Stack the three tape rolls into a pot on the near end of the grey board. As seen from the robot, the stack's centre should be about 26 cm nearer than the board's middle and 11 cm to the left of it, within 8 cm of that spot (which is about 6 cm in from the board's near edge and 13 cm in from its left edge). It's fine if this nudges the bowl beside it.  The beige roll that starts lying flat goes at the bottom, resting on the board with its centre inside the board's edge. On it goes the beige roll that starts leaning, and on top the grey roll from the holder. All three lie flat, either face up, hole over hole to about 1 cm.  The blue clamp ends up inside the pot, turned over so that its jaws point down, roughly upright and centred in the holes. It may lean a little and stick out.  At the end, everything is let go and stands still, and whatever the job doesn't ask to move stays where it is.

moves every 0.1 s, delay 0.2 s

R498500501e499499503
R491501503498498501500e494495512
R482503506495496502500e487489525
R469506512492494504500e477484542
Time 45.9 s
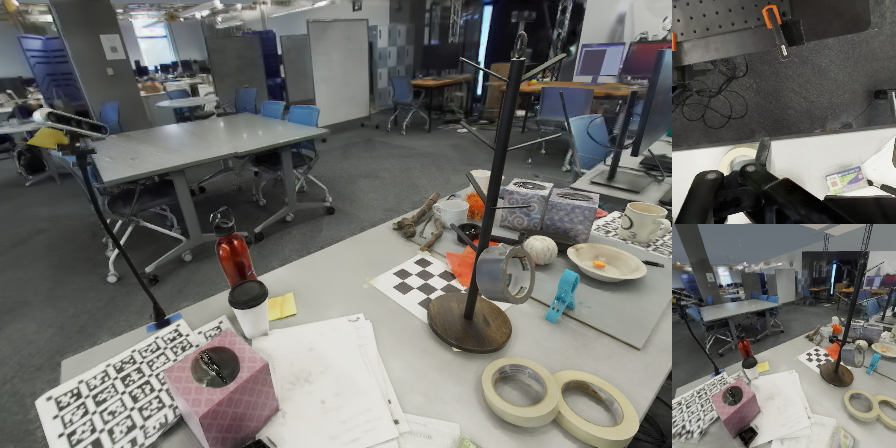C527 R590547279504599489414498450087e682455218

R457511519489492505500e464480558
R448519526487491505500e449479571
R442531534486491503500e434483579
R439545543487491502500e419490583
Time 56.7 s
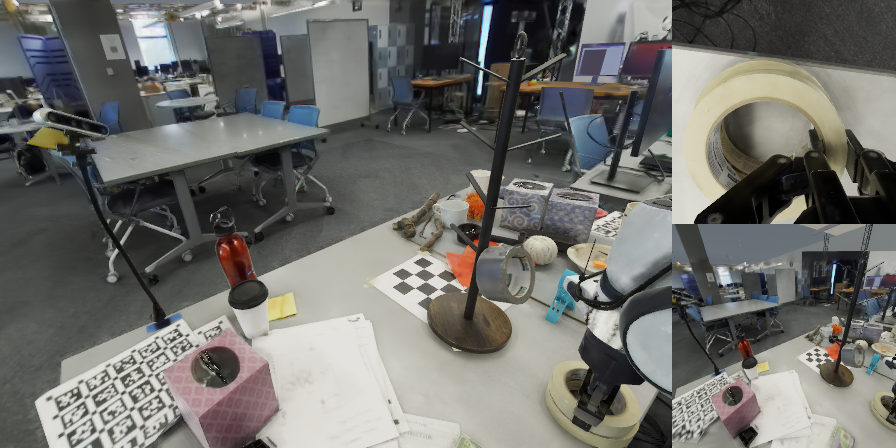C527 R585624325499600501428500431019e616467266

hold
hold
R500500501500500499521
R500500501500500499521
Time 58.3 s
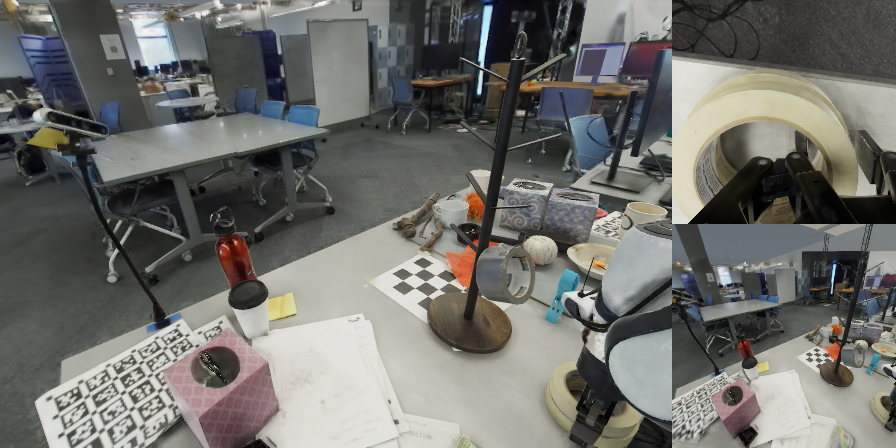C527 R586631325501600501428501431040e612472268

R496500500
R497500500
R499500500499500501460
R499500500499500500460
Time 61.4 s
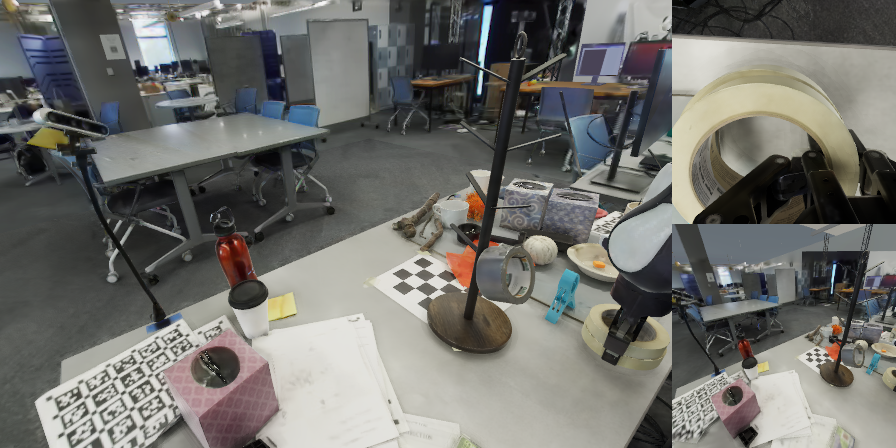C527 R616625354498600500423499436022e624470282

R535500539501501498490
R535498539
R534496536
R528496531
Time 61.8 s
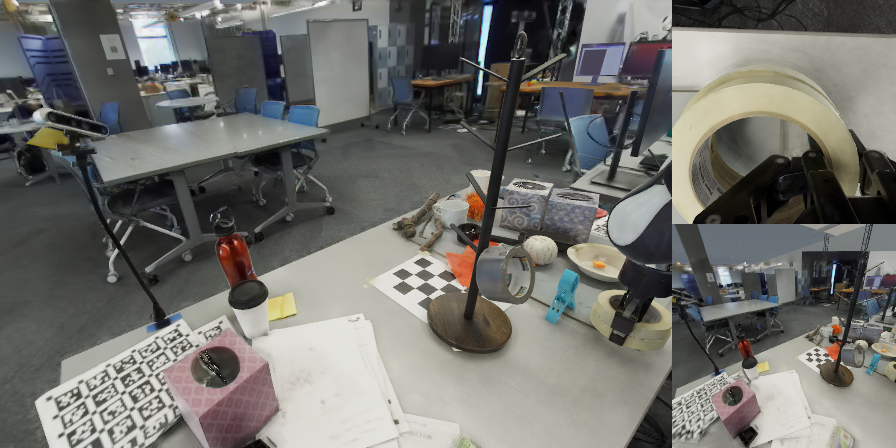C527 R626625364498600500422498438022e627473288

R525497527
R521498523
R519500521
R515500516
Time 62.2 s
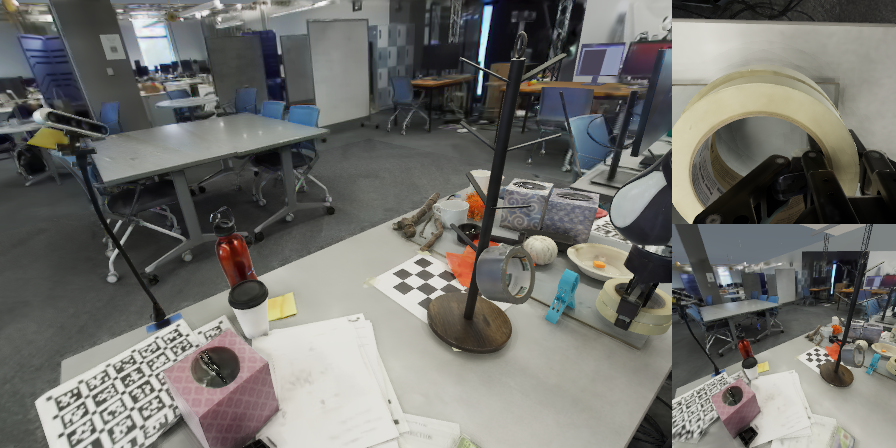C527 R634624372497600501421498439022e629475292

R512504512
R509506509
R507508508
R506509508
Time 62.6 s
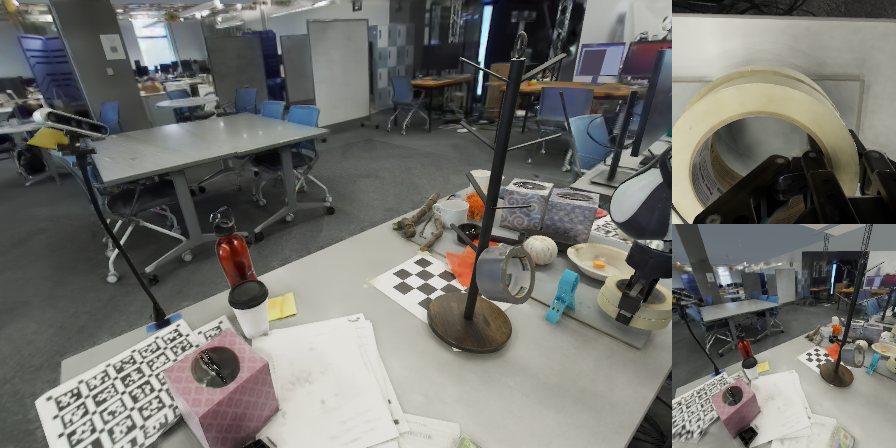C527 R637625375498600501421498438022e630476294

R505508509
R504508509
R504508509
R503505509
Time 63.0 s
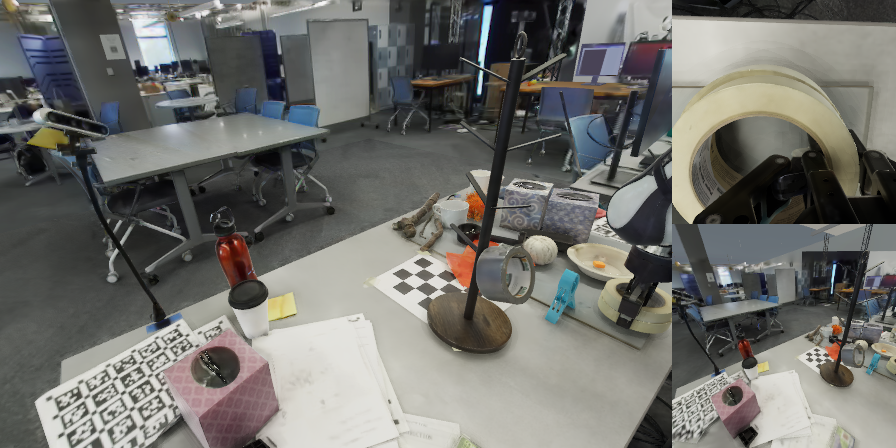C527 R638627375499600500422499438022e629478296

R503503508
R502501509
R502499509
R502499509
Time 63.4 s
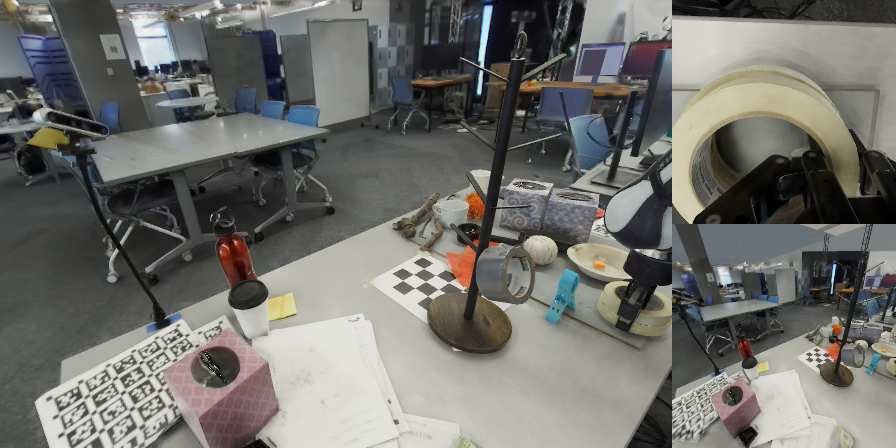C527 R638629375499600499422498438022e629479297

R503499508
R503500507
R503500505
R502500503
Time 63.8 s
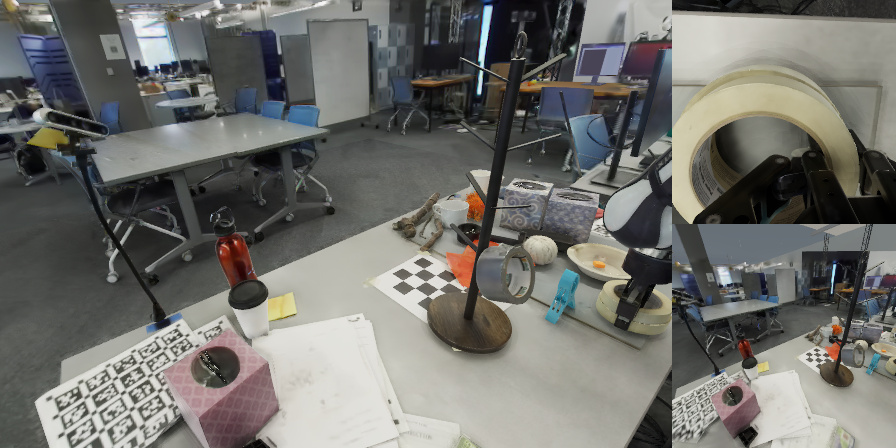C527 R638629376499600500422499438022e629479297

hold
hold
hold
hold
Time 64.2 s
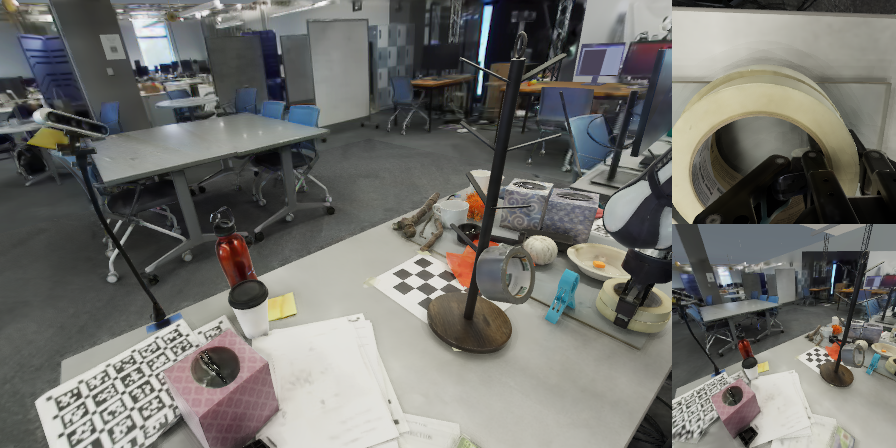C527 R639629377500600501422500438022e629480297

R499500499500501500520
R499499499500501500520
R499499499500501500520
R499499499499501500514
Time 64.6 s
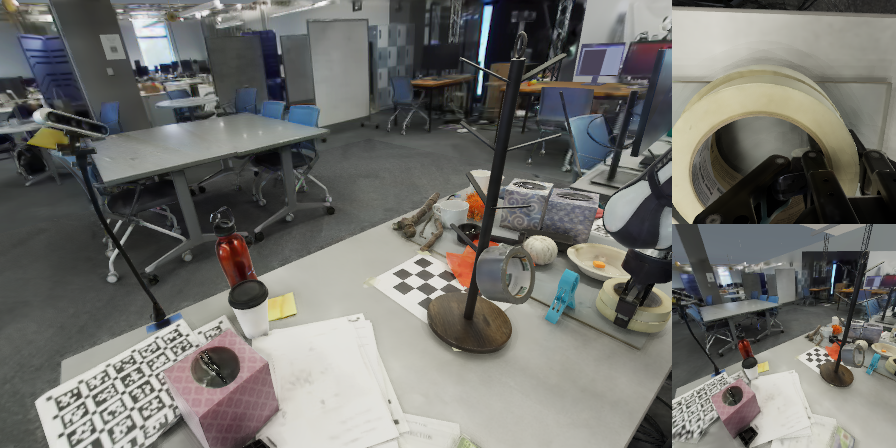C527 R639629377500600501422500438025e629480297

R500493498499501500505
R500487498
R500468497
R500451496
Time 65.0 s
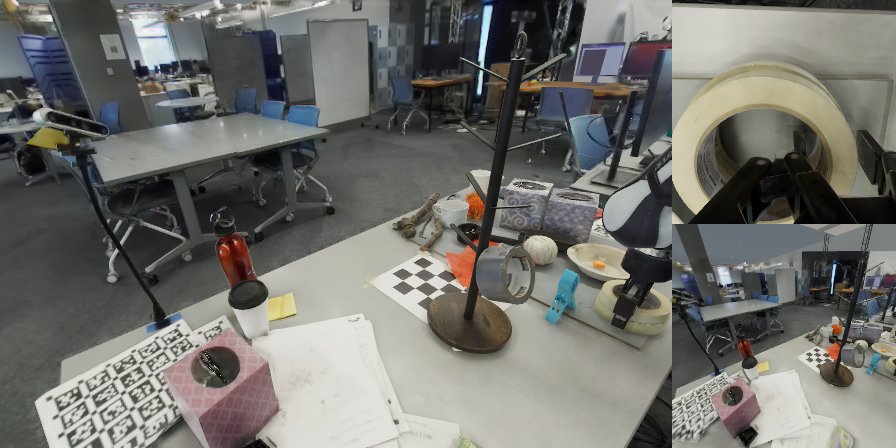C527 R639629378500600501422501438042e629479297

R492444490497505505500
R484444483495511511500
R480459477493515516516
R479472475492517518516
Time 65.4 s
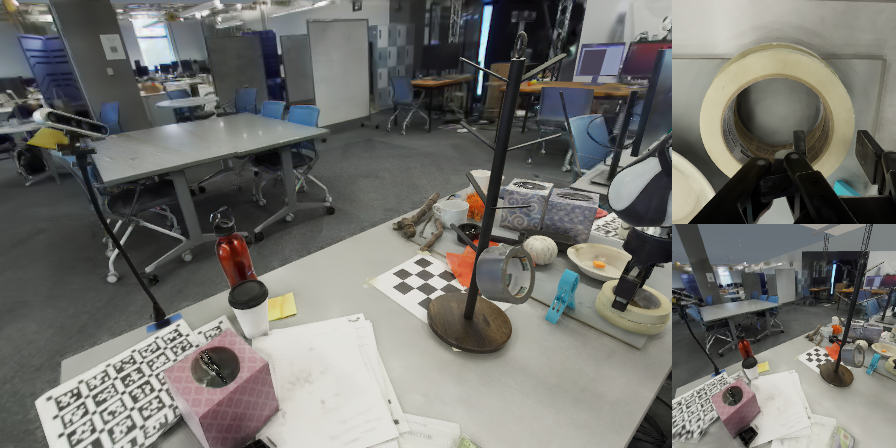C527 R638618381498600503421500439042e630475293

R478485476492519520515
R476492478491519520506
R475494479492519521500
R474494481492518521500
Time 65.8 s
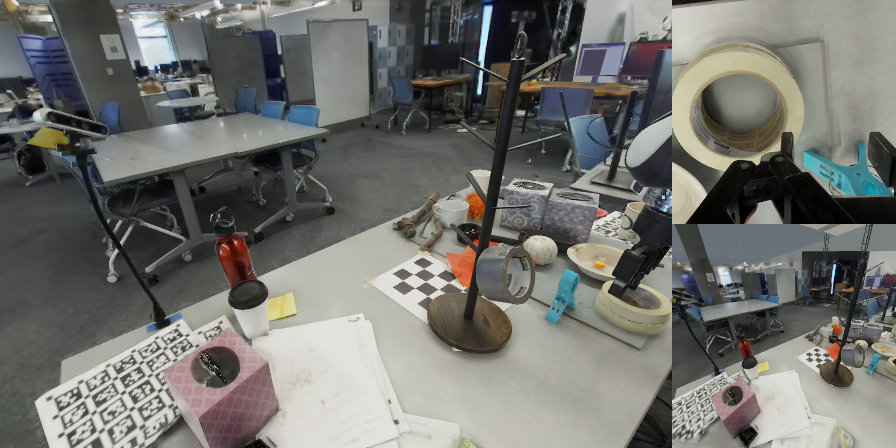C527 R632610377481598499414483453058e636469289

R473492481493518521500
R472490481493517522500
R471488481494517522500
R470487481494517522500
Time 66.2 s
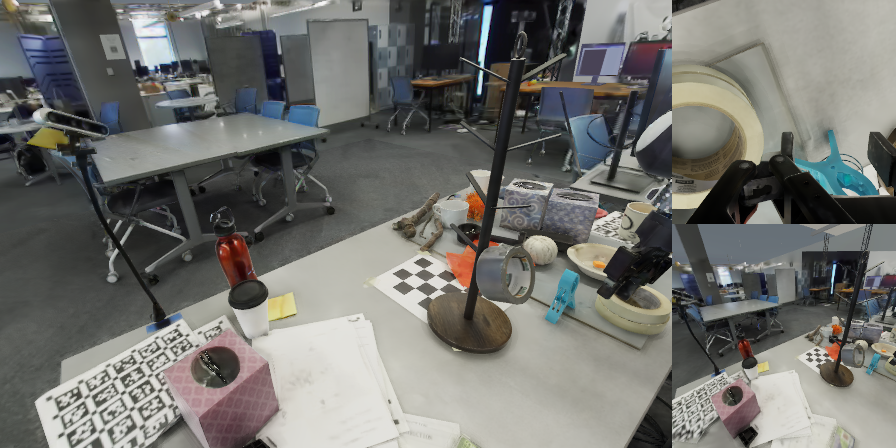C527 R625610374462593499411464472058e639468290

R469486480494516522500
R468486480494516522500
R467485480494516521500
R467485480495517521500
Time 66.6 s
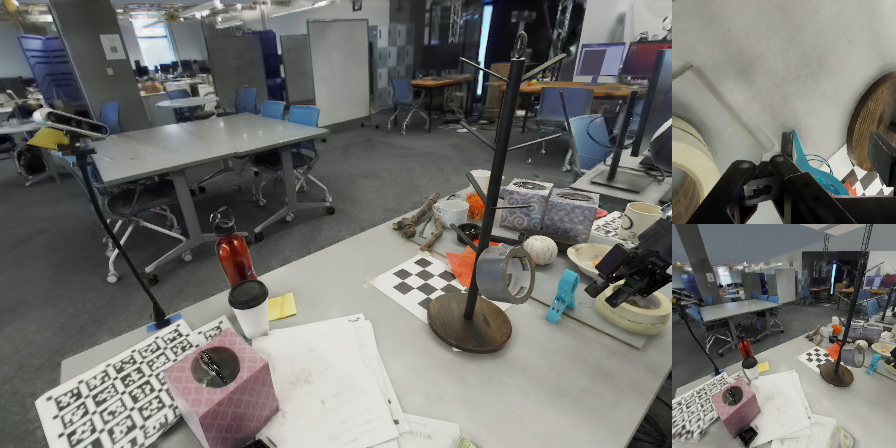C527 R616609371444583503417445491058e642468290

R466484480495517521500
R466483479495517521500
R466482479495516521500
R466481479495516521500
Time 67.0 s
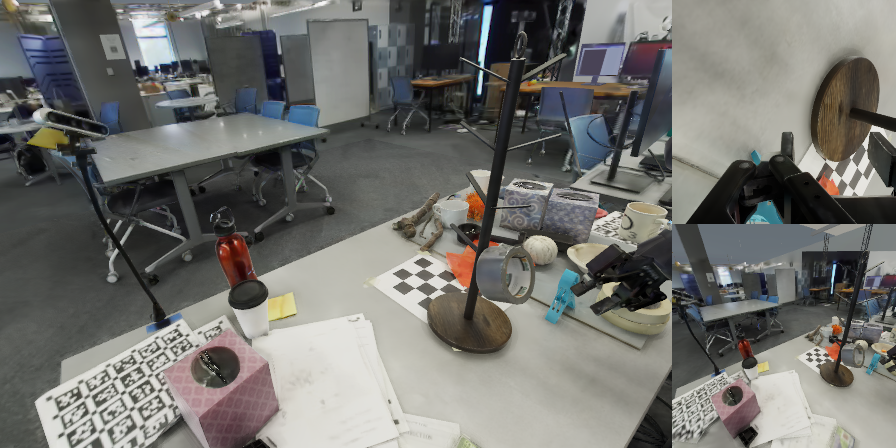C527 R606607368430571510430429509058e643467290

R466481479495517521500
R466481480495517521500
R468481480496516520500
R472482481496514518500
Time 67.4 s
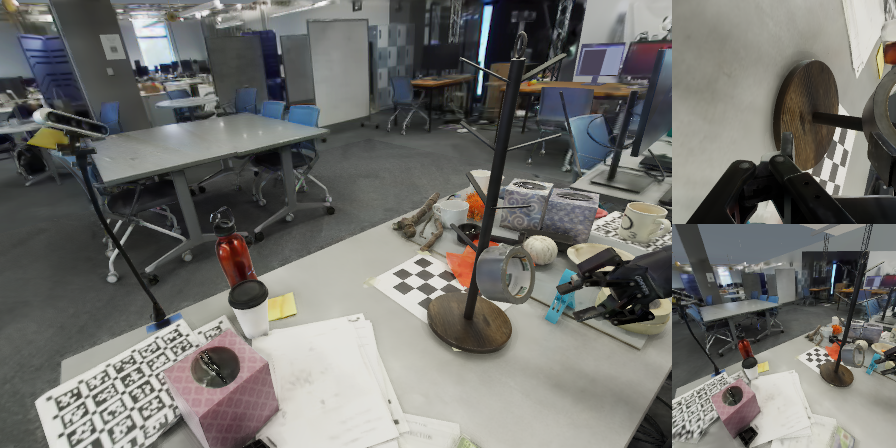C527 R595604364420556521448418524058e643466289

R479483484497511514500
R483484487498509512500
R486485489499508510500
R488486489499507509500
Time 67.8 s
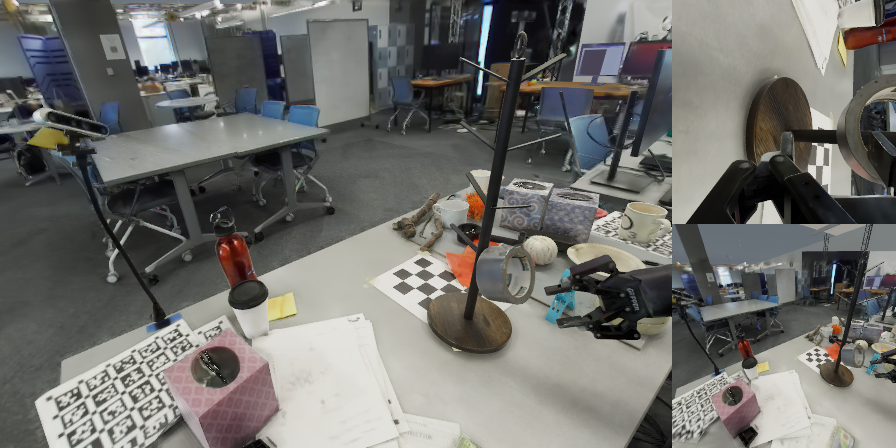C527 R586602361415544530466412534058e642466289

R490487489499505507500
R491488490499505506500
R491488491499504506500
R491488490499504506500
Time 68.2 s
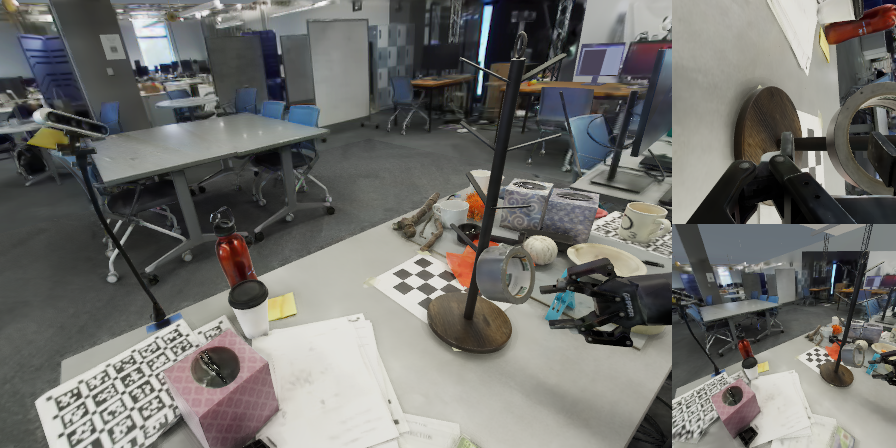C527 R583600359415539535475411538058e641466288

R493489490500503505500
R494490490500503505500
R494490491500503504500
R496491492500502503500
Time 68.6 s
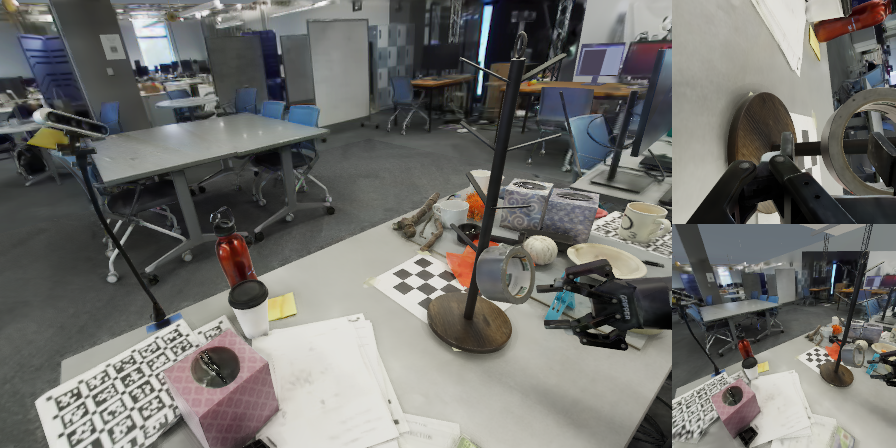C527 R580599359415535538481410540058e641466288

R497492492
R498492492
R498492492
R498492492
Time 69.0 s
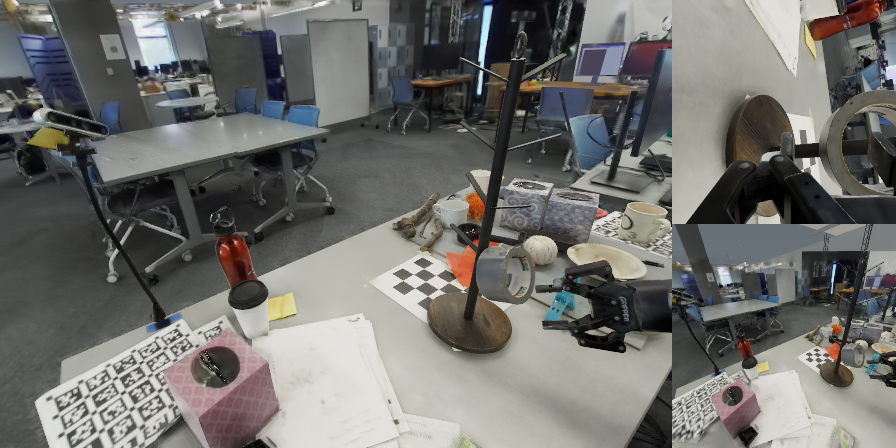C527 R580599358415534540483410540058e641466288

R498492493
R499494495
R499496497
hold
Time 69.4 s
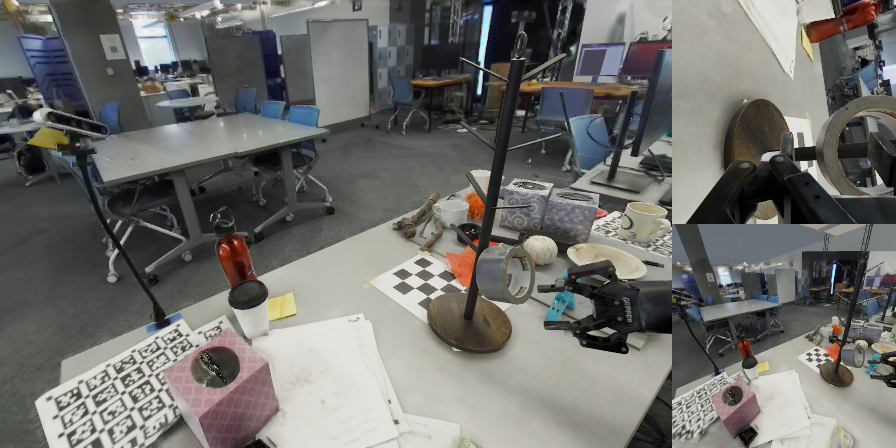C527 R579598357415533540484410540058e641465287

hold
R500502501
R500502502
R500502502
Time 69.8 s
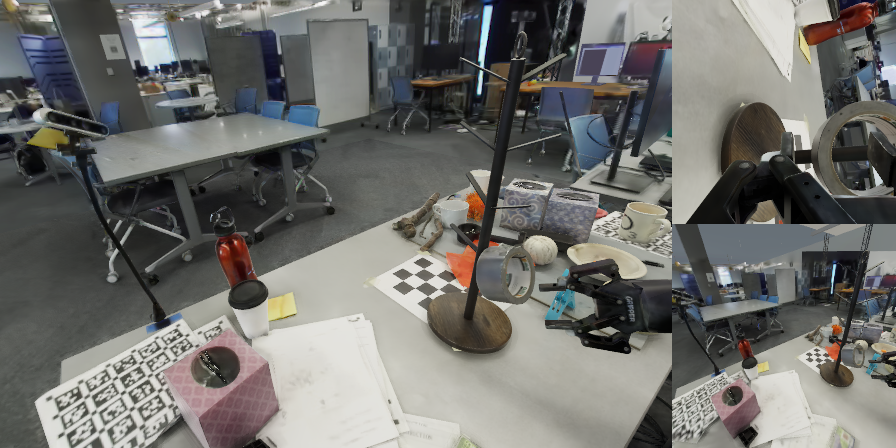C527 R579596356414532540484410540058e641465286

R500502502
R500502502
R500502502
R500502502
R500502502
R497504507
R495507513
R490510519
R488513522
R487514521
R488514519
R490513516
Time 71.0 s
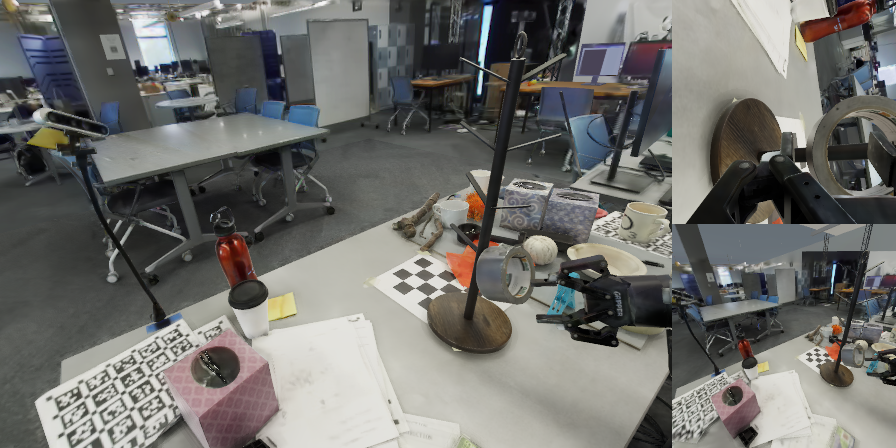C527 R577597360414532541485409538058e640466288

R491512514
R493511513497500500500
R493510512497501500500
R493509511496501500500
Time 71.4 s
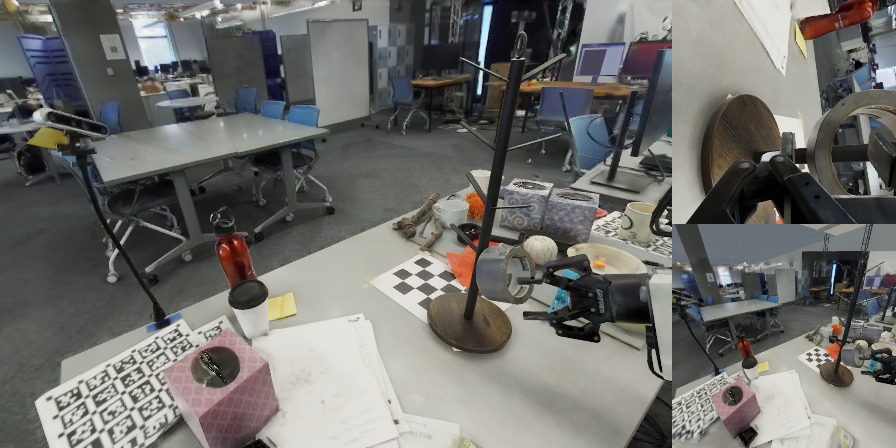C527 R574599364414531541485408537058e638469291

R493509511496501500500
R494508508496500499500
R496508507496501499500
R498507505496501499500
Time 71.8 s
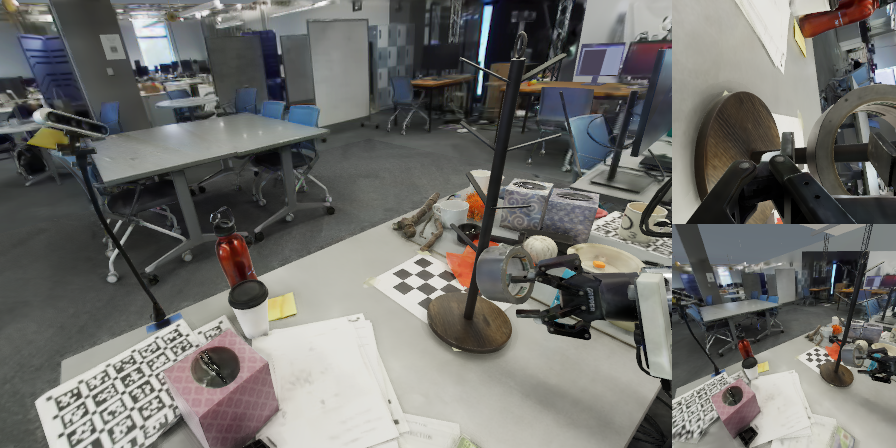C527 R573600367414531541485408537058e637471292

R499507503496501499460
R499506503496501499460
R499506503496501499460
R498505502497500500460
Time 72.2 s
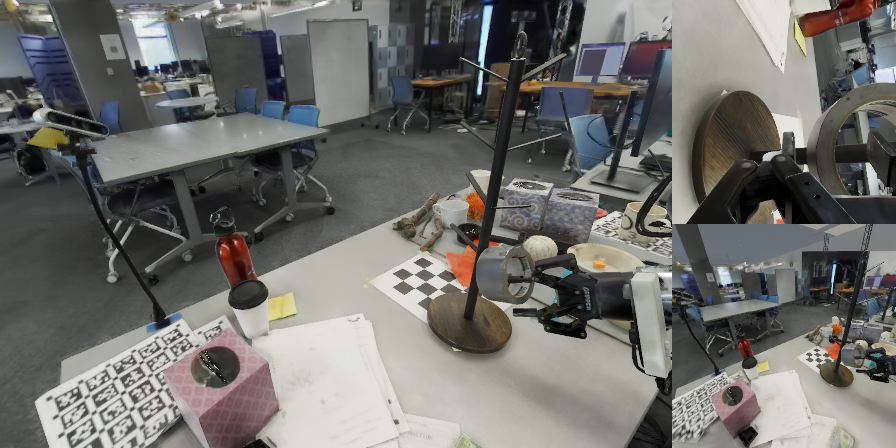C527 R572600367414531541485408537052e636471293

R498503501498500500462
R499503500499500500471
R500501500499500500480
R500500500500500500483
